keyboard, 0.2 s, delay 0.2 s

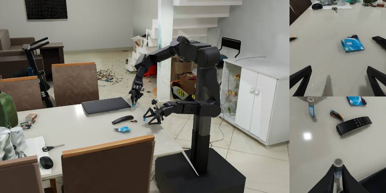R -80 742 1877, -16 72 -68, -94 -32 -12, 13. L 17 731 1569, -87 40 -28, -31 0 95, 99. Camera 813, 0 34 94, 100 0 0

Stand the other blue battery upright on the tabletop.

R> d7 f8 w5 k10 e8 l4 x13
